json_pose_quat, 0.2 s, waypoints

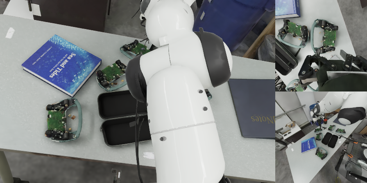R 744 -130 72, -2 15 -99, 80 -59 -10, 82. Camera 10 199 888, 52 -23 -82, -13 -97 18
{"arm": {"position": [0.744, -0.130, 0.072], "rotation": [0.069, -0.890, -0.450, -0.026], "gripper": 0.082}}

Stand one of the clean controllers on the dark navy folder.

{"arm": {"position": [0.764, -0.101, 0.089], "rotation": [0.033, -0.905, -0.424, -0.021]}}
